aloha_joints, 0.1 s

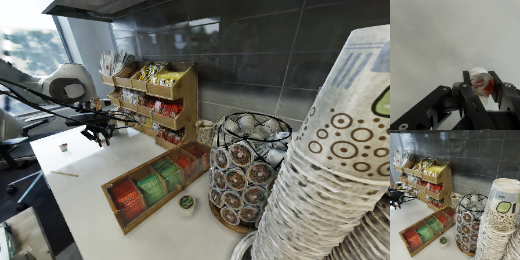R joints 14 1 10 -138 -1 141 -29, 449 205 48, 1 -1 -100, -81 59 -1, 28. Camera 251 -486 414, 70 53 -47, 59 -81 -2
[0.252, 0.024, 0.179, -2.404, -0.024, 2.456, -0.506, 0.31]

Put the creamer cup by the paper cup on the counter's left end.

[0.299, 0.052, 0.223, -2.356, -0.026, 2.434, -0.388, 0.00]
